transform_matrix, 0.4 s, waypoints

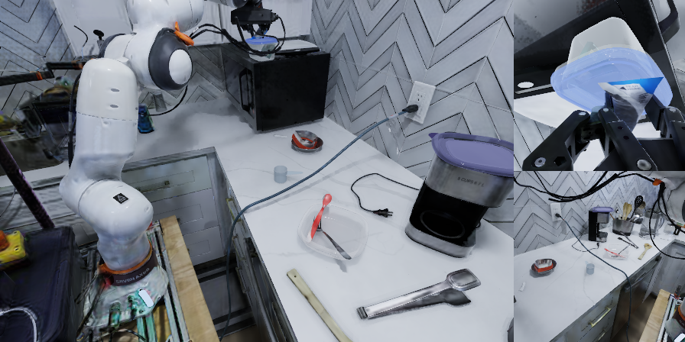R 643 483 424, 40 51 -77, -79 61 0, 40. Camera 125 -547 544, 35 75 -56, 89 -45 -4
matrix: -0.469 -0.789 0.397 0.643 -0.605 0.615 0.506 0.483 -0.643 -0.003 -0.766 0.424; gripper: 0.040

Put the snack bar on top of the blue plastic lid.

matrix: -0.472 -0.788 0.395 0.642 -0.605 0.615 0.505 0.483 -0.641 -0.001 -0.768 0.424; gripper: 0.058
